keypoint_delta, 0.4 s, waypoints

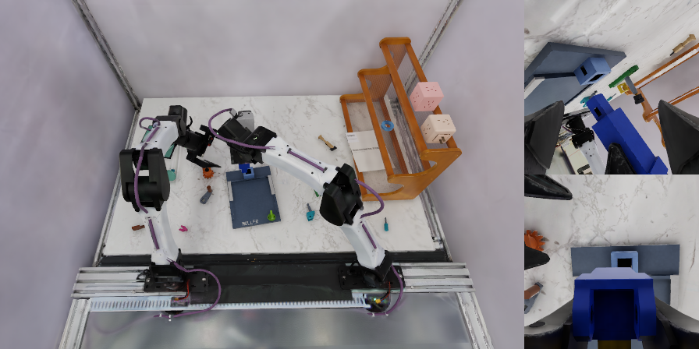R -71 809 537, -14 77 63, 99 6 15, 38. L -157 857 582, 61 77 16, 40 -48 78, 86. Camera 953, -1 87 50, 100 1 0

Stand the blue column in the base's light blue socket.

R506515496543488523468481513 L500500500502498504498502496
